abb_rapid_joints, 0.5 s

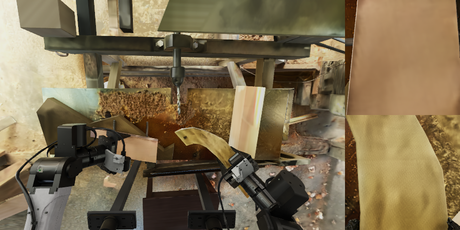R joints -17 90 59 -39 -33 -51, 348 -230 118, 44 44 -79, 65 -76 -6, 61. L joints 0 120 90 -69 36 101, 362 124 85, -12 -58 -81, -99 16 3, 93. Camera 579 -41 637, -17 -1 -99, 0 -100 1
T_ROB_R: MoveAbsJ [-17.2,90.0,58.9,-38.6,-33.3,-50.9], vmax, fine, tool0;
T_ROB_R: g_MoveTo 60.9;
T_ROB_L: MoveAbsJ [0.2,119.7,90.3,-68.8,35.6,101.0], vmax, fine, tool0;
T_ROB_L: g_MoveTo 92.7;

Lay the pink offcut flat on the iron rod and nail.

T_ROB_R: MoveAbsJ [10.9,92.7,62.5,-27.9,-25.3,-35.2], vmax, fine, tool0;
T_ROB_R: g_MoveTo 43.8;
T_ROB_L: MoveAbsJ [18.0,109.2,89.7,-74.2,37.5,93.0], vmax, fine, tool0;
T_ROB_L: g_MoveTo 94.0;
